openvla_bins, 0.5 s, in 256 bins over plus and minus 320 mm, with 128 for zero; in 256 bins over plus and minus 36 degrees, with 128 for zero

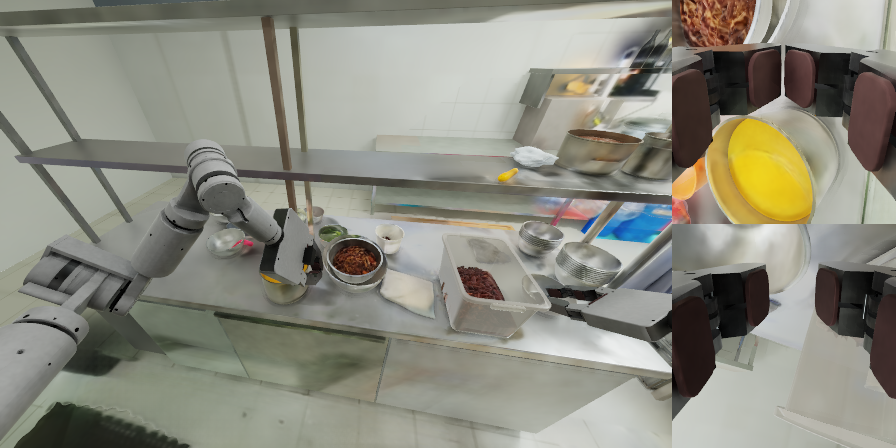R 716 242 785, -14 11 98, -92 35 -17, 42. L -58 153 736, 27 44 86, -15 90 -41, 14. Base. Camera 769, -1 -82 -58

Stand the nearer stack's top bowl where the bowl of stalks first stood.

128 128 128 128 128 128 106 128 128 128 128 128 128 35 128 128 128
